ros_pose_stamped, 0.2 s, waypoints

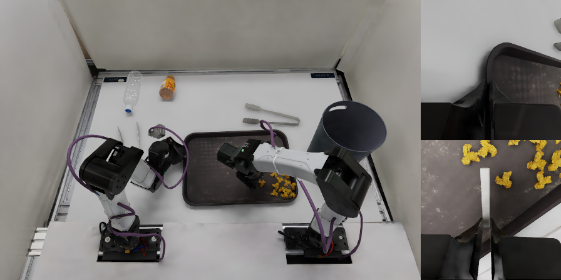R 187 -99 61, 30 -28 -91, -70 -72 -1, 8. L 344 143 21, 86 -30 -41, 2 -79 62, 7. Camera -179 21 945, 52 2 -86, 0 -100 -2
right_pose: {position: {x: 0.1866, y: -0.0990, z: 0.0608}, orientation: {x: 0.906, y: -0.369, z: 0.197, w: 0.073}}
right_gripper: {position: 0.0076}
left_pose: {position: {x: 0.3442, y: 0.1425, z: 0.0211}, orientation: {x: 0.823, y: 0.172, z: 0.465, w: 0.278}}
left_gripper: {position: 0.0073}

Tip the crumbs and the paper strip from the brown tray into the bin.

right_pose: {position: {x: 0.1831, y: -0.1017, z: 0.0579}, orientation: {x: 0.910, y: -0.363, z: 0.185, w: 0.078}}
right_gripper: {position: 0.0000}
left_pose: {position: {x: 0.3430, y: 0.1421, z: 0.0170}, orientation: {x: 0.827, y: 0.169, z: 0.461, w: 0.276}}
left_gripper: {position: 0.0000}
